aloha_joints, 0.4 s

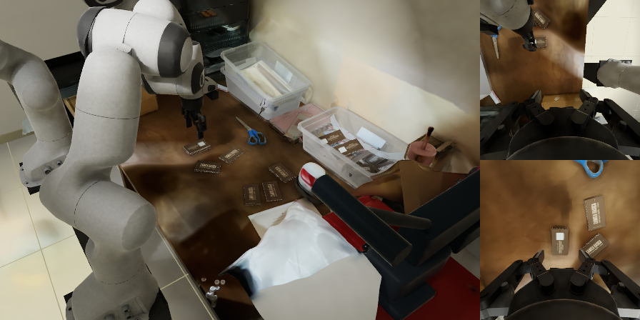R joints 27 26 18 -116 -11 140 7, 425 120 90, -2 0 -100, 1 -100 0, 76. L joints 0 -40 0 -154 0 112 44, 324 303 295, -3 0 -100, -100 -1 3, 85. Camera -43 -869 886, 42 63 -65, 83 -56 0
[-0.003, -0.693, 0.005, -2.692, -0.005, 1.963, 0.772, 1.00, 0.475, 0.460, 0.319, -2.019, -0.196, 2.439, 0.116, 0.90]

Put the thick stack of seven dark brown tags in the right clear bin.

[-0.003, -0.693, 0.005, -2.692, -0.005, 1.963, 0.772, 1.00, 0.504, 0.533, 0.293, -1.997, -0.250, 2.489, 0.161, 0.89]
